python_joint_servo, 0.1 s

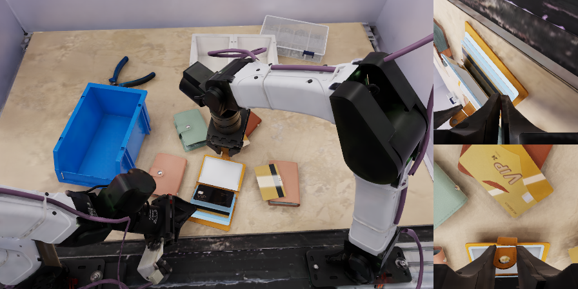R joints 46 110 79 -51 16 62, 268 -52 57, 28 -10 -95, -30 -95 1, 20. L joints -59 77 11 21 20 111, 129 34 25, 4 -75 -67, -2 67 -75, 0. Camera -119 -15 702, 53 -2 -85, -4 -100 0
right.servo_j([0.799, 1.918, 1.376, -0.891, 0.284, 1.086])
right.gripper.move(0.020)
left.servo_j([-1.031, 1.344, 0.199, 0.359, 0.342, 1.938])
left.gripper.move(0.000)

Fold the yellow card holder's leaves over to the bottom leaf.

right.servo_j([0.787, 1.983, 1.363, -0.845, 0.210, 1.064])
right.gripper.move(0.016)
left.servo_j([-1.036, 1.341, 0.211, 0.322, 0.351, 1.927])
